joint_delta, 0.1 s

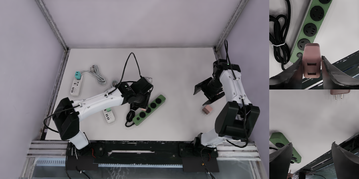R joints -12 89 74 -75 -1 47, 251 -330 139, 3 1 -100, -86 -51 -3, 66. L joints -56 95 76 -42 -3 -35, 210 -16 136, 32 -36 -88, -38 -90 23, 26. Camera -152 10 945, 49 3 -87, 1 -100 -3

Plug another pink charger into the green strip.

R446439413602569402501 L479515522473485581474
